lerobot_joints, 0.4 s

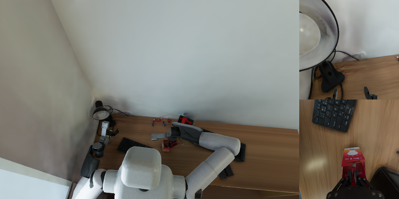R joints 109 46 -128 -118 50 52 35, 326 -150 124, 3 4 -100, 100 2 3, 8. L joints 31 30 -11 -128 -34 41 3, 401 293 127, 81 -10 -58, -13 -99 0, 70. Camera -89 -8 1362, 54 2 -84, 9 -100 3
{"right_j1.pos": 109.5, "right_j2.pos": 46.1, "right_j3.pos": -128.0, "right_j4.pos": -118.0, "right_j5.pos": 50.0, "right_j6.pos": 51.9, "right_j7.pos": 34.8, "right_grip.pos": 12, "left_j1.pos": 31.2, "left_j2.pos": 30.2, "left_j3.pos": -10.7, "left_j4.pos": -128.4, "left_j5.pos": -33.7, "left_j6.pos": 41.4, "left_j7.pos": 3.1, "left_grip.pos": 100}

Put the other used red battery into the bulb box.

{"right_j1.pos": 105.1, "right_j2.pos": 44.9, "right_j3.pos": -128.3, "right_j4.pos": -116.4, "right_j5.pos": 49.8, "right_j6.pos": 50.9, "right_j7.pos": 31.3, "right_grip.pos": 0, "left_j1.pos": 31.2, "left_j2.pos": 30.2, "left_j3.pos": -10.7, "left_j4.pos": -128.4, "left_j5.pos": -33.7, "left_j6.pos": 41.4, "left_j7.pos": 3.1, "left_grip.pos": 100}
